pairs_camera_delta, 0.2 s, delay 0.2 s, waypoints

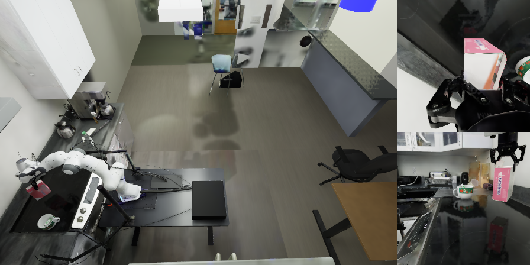R -1485 494 1798, -16 78 61, 74 50 -45, 69. Camera 1877, 0 -66 -75

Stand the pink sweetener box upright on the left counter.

position x=-20 y=+105 z=-93 rotation rx=-0.3 ry=-15.3 rz=-12.6 grip=-40
